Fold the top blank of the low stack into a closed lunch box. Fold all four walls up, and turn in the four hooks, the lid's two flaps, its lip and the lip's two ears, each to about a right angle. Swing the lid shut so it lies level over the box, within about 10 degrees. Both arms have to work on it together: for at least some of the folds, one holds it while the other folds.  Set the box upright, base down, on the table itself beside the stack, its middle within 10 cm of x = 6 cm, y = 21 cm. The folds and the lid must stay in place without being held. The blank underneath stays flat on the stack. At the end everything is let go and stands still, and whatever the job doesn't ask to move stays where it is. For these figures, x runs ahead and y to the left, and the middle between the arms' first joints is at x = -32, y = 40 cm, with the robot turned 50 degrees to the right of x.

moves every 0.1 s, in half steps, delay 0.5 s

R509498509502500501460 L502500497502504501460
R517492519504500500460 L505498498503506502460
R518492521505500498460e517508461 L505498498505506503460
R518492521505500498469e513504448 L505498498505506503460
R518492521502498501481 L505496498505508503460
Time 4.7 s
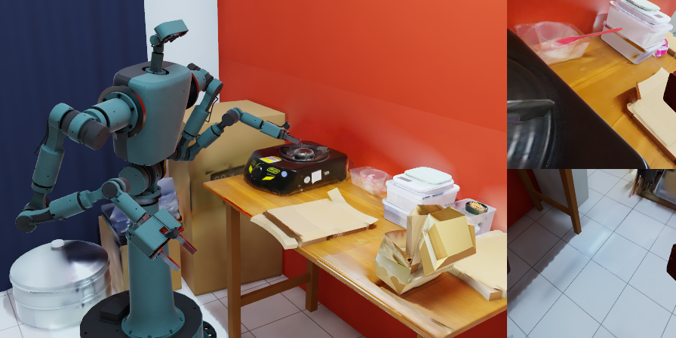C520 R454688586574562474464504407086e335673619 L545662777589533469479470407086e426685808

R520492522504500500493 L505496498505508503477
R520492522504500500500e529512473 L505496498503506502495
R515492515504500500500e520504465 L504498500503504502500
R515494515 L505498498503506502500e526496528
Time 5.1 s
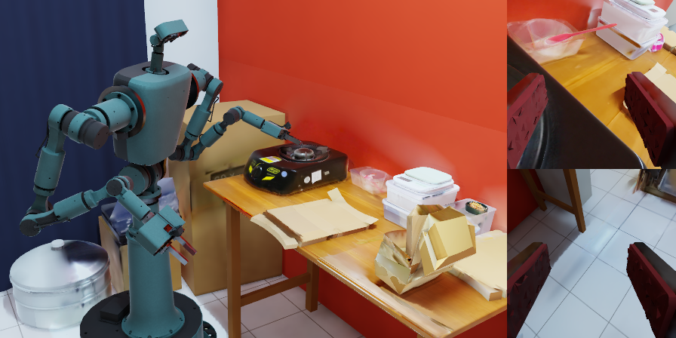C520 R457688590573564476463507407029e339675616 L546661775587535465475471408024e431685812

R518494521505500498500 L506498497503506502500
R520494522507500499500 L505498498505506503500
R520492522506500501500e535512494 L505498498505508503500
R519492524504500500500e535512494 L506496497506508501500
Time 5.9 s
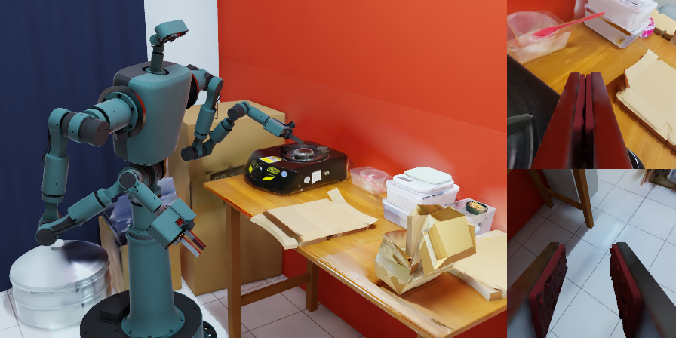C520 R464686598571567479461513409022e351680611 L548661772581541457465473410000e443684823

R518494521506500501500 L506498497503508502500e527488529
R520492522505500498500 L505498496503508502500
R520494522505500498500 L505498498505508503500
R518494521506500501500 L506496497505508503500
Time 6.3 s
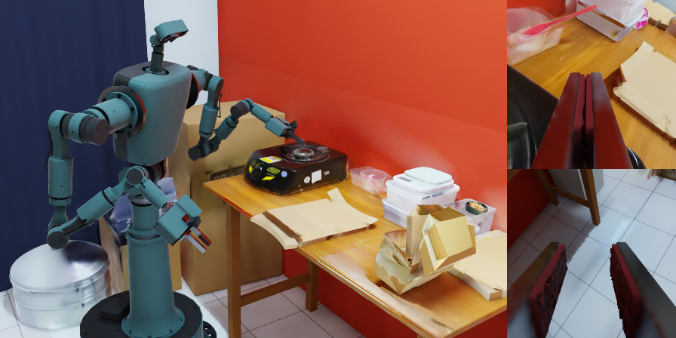C520 R467686602571568482461516409022e358682612 L550660771578543454461476411000e450683828

R518492521506500501500 L506496497506506501500
R519492524507500499500 L506498497506508501500
R515494518 L504498497503506502500
R515496518504500500500 L505496498503506502500
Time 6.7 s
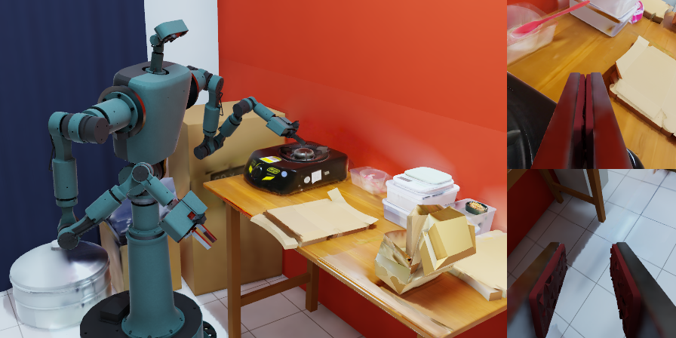C520 R471686607570570484460519410022e365684614 L550660769573546450456476413000e455681832

R516496520506500501500 L506498497503508502500
R519494524507500499500 L507498495503508502500
R520494522507500499500 L507498495506508501500
R520494522507500499500 L506496497506508501500
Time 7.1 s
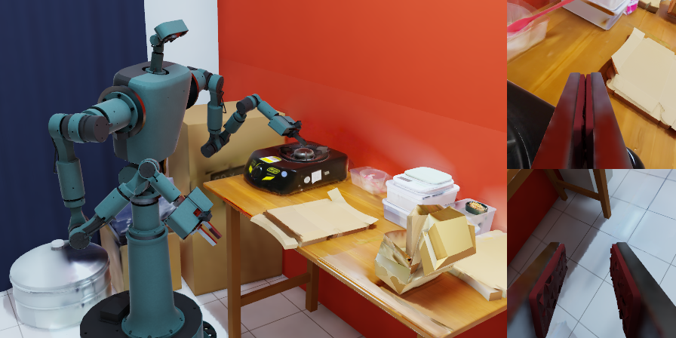C520 R474685611569571486459523412022e372685617 L551660767569549448452478415000e461678836

R520494522507500499500 L506496497503508502500
R518494521506500501500 L506498494505508503500
R514494517506500501500 L504498497504506500500
R514496517507500499500 L505498498504506500500
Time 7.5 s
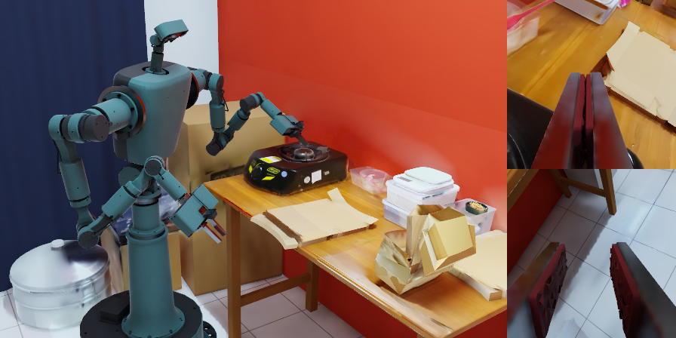C520 R478685615568573489458526413022e377685620 L553660766565552445447478418000e467675839

R518496521507500499500 L506500497505508503500
R518494521506500501500 L507496495503508502500
R518494521506500501500 L506498494503508502500
R520496522507500499500 L506498494506510501500
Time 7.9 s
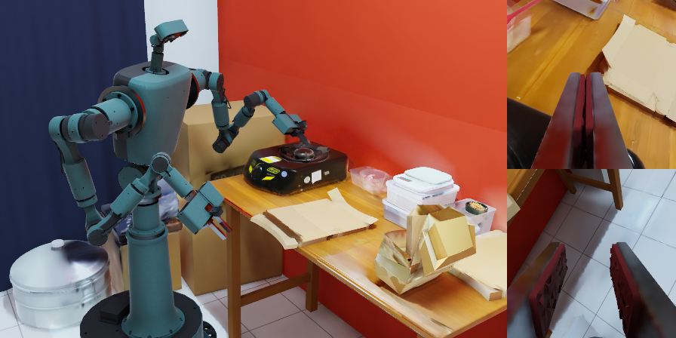C520 R481684620567574492457530415022e383685623 L554660764561555442443479420000e472672842

R519496524509500500500 L508498493506510501500
R519494524509500500500 L508498493505508503500
R511494513 L504498497
R511496513504500500500 L504496497503506499500
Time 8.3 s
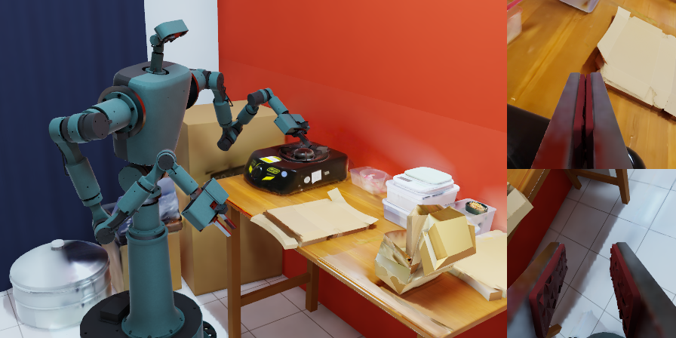C520 R485684624566575496456533417022e388684626 L555661762555558440439479423000e477669843

R517496519506502501500 L506500494504510500500
R520496522509502500500 L507498495503508502500
R518496521509500500500 L506498494505508503500
R520496522509500500500 L507498492506510501500
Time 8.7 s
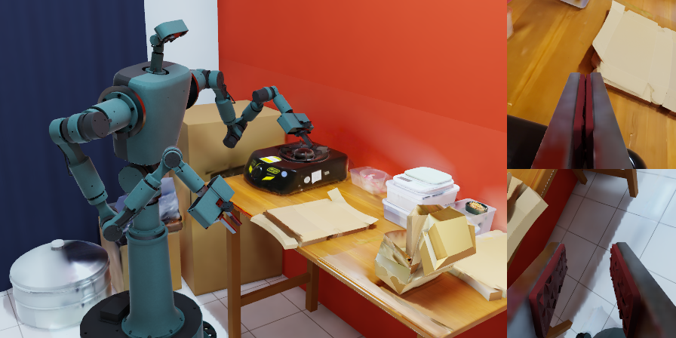C520 R488684629565576500455537419022e393684629 L556660761550561439435480427000e482665845

R520496522509500500500 L507500492506510501500
R516496520509500500500 L506500494503508502500
R516496520509500500500 L507500492503510502500
R518496521509500500500 L507500492505510503500
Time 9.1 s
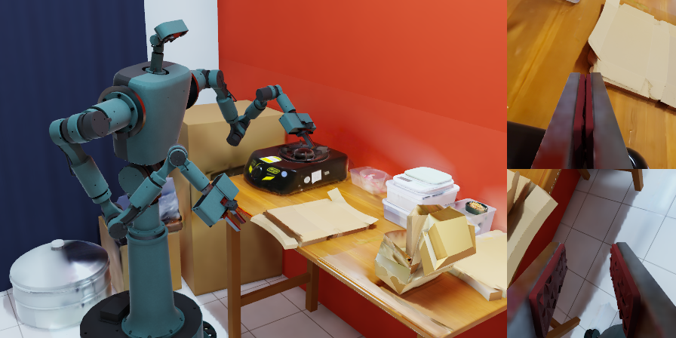C520 R491684633563577503454541421022e396683632 L557661759545563437431480430000e486663845

R520496522511502501500 L507500492505510503500
R518496521511502501500 L508500491504510500500
R518496521509500500500 L508500491504510500500
R520498522509500500500 L507500492505510503500
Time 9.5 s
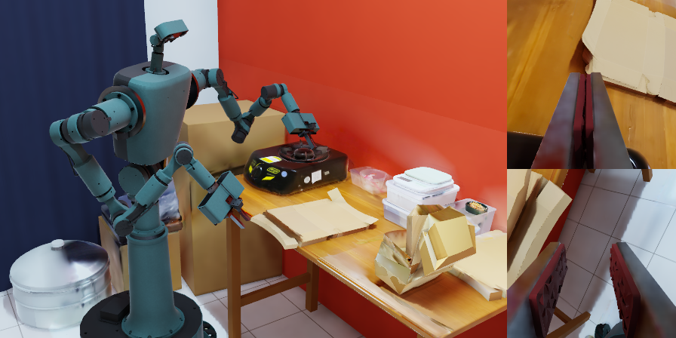C520 R495684637562578507452545424022e400681634 L558661757539566436427481435000e491659845

R515496515507500499500 L505498496503508502500
R515496515509502500500 L506500494503508502500
R517498519511502501500 L508504491505510503500
R520498522512500502500 L509502489505512503500
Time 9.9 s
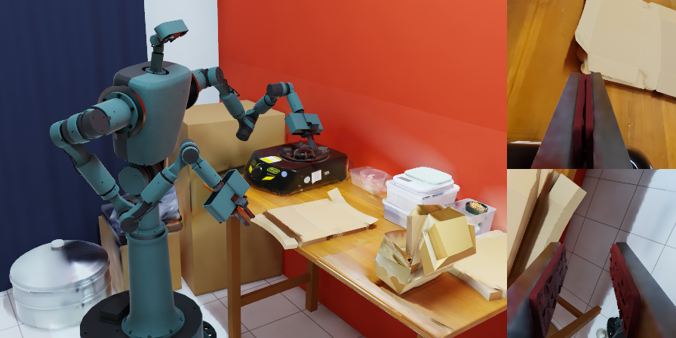C520 R498684642560579512450549428022e403680637 L560662754533569436423481440000e495656844

R520498522512502502500 L507502488503510502500
R518498521511502501500e512490520 L507502488504510500500
R519498520512500500500 L506502490506512501500
R519498520513502501500 L509504489505512503500
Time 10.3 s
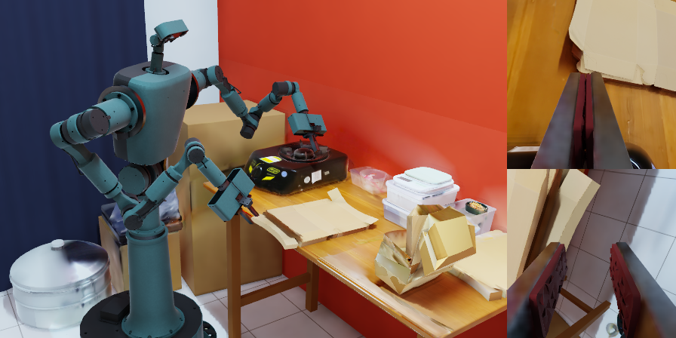C520 R501684646559579516449553432022e406679639 L561663753527572436419480444000e500652843

R518500521514502503500 L508506486505512503500
R520500522515502502500 L509506484505512503500
R519498520515502502500 L508504486505510503500
R516498516512502502500 L507504488503510502500
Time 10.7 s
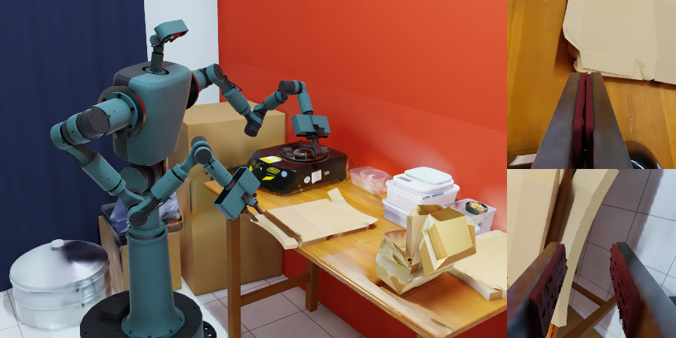C520 R505685650558579523446557438022e409677642 L562664750520575437416481450000e504649840

R516500516513502501500 L508506486503510502500
R515500515515502502500 L506508485503510502500
R512500511512502502500 L505506487503508502500
R512500511511502501500 L504506489503506502500
